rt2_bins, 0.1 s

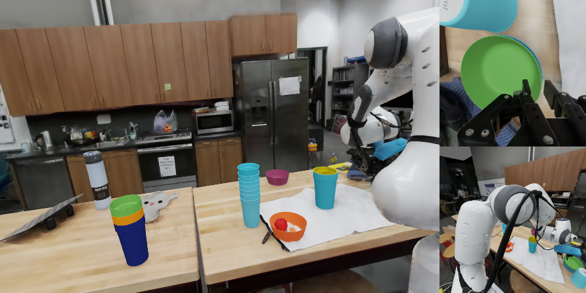R 479 -396 67, 1 -26 -96, 0 96 -26, 26. Camera -215 454 491, 94 -24 -24, -27 -96 -9

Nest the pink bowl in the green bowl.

0 128 128 128 128 128 128 179
